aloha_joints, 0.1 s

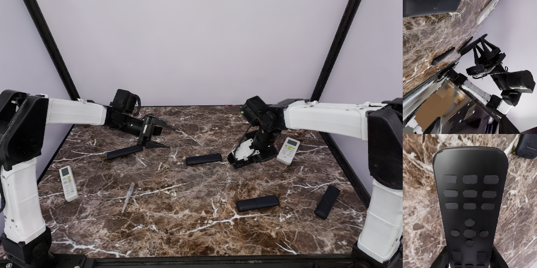R joints 39 107 80 -47 9 -80, 346 -182 86, 29 4 -96, 87 41 28, 37. L joints -19 114 75 -17 71 -76, 353 107 158, -14 -96 -26, 60 -29 74, 58. Camera -174 -20 663, 73 3 -68, 4 -100 -1
[-0.329, 1.981, 1.316, -0.294, 1.234, -1.326, 0.61, 0.682, 1.872, 1.394, -0.827, 0.152, -1.404, 0.39]

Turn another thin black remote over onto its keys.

[-0.329, 1.981, 1.316, -0.294, 1.234, -1.326, 0.61, 0.841, 1.729, 1.180, -0.350, 0.308, -1.082, 0.00]
